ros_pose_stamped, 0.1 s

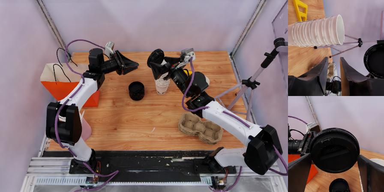R 358 -33 369, 79 56 25, 61 -76 -23, 77. L 418 79 277, 53 -83 -18, -14 -29 95, 20. Camera -166 22 945, 52 2 -85, 0 -100 -2
right_pose: {position: {x: 0.3576, y: -0.0329, z: 0.3694}, orientation: {x: -0.602, y: -0.112, z: -0.719, w: 0.327}}
right_gripper: {position: 0.0771}
left_pose: {position: {x: 0.4179, y: 0.0789, z: 0.2765}, orientation: {x: 0.759, y: 0.112, z: 0.260, w: 0.586}}
left_gripper: {position: 0.0198}

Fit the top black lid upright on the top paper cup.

right_pose: {position: {x: 0.3548, y: -0.0698, z: 0.3061}, orientation: {x: -0.733, y: -0.121, z: -0.609, w: 0.278}}
right_gripper: {position: 0.0752}
left_pose: {position: {x: 0.4113, y: 0.0758, z: 0.2589}, orientation: {x: 0.764, y: 0.064, z: 0.377, w: 0.519}}
left_gripper: {position: 0.0204}
